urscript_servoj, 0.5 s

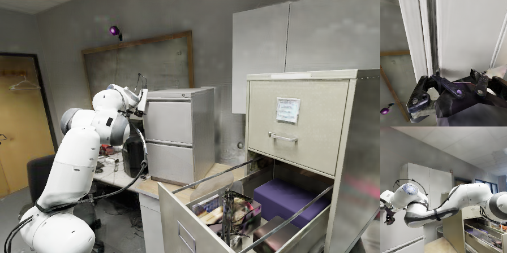R joints 4 27 36 -74 -68 148 -29, 761 410 577, 89 17 -43, -42 -6 -90, 88. Camera -150 -576 768, 80 55 -25, 56 -83 -4
servoj([0.0654, 0.4730, 0.6281, -1.2985, -1.1812, 2.5834, -0.5069])
rq_move(0)

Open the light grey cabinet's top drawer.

servoj([0.1041, 0.5203, 0.6056, -1.2318, -1.2107, 2.5487, -0.5049])
